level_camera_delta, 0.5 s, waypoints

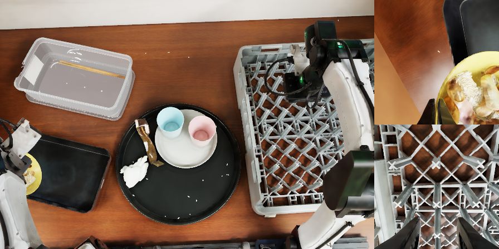R 282 741 363, -1 99 12, 100 1 5, 33. L -460 750 200, -51 80 30, 69 59 -41, 4. Camera 902, 0 93 36, 100 0 0

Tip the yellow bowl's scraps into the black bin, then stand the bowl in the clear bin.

R500500500500500500499 L538491504485498562496
